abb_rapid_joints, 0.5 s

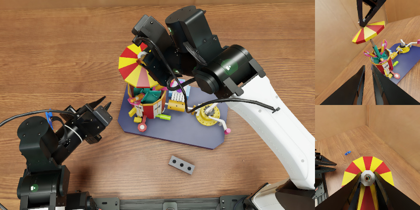R joints 37 95 103 -50 -15 -13, 340 62 335, 42 64 -65, 84 -55 0, 26. L joints 4 35 34 -19 39 42, 253 163 273, 78 -57 -28, -62 -63 -46, 17. Camera 30 36 886, 33 -1 -94, -2 -100 0
T_ROB_R: MoveAbsJ [37.2,95.1,102.8,-49.7,-14.7,-12.9], vmax, fine, tool0;
T_ROB_R: g_MoveTo 25.9;
T_ROB_L: MoveAbsJ [4.1,35.2,34.0,-19.0,38.5,41.7], vmax, fine, tool0;
T_ROB_L: g_MoveTo 16.6;

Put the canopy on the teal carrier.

T_ROB_R: MoveAbsJ [37.6,95.0,102.0,-49.4,-14.2,-12.6], vmax, fine, tool0;
T_ROB_R: g_MoveTo 0.0;
T_ROB_L: g_MoveTo 16.3;
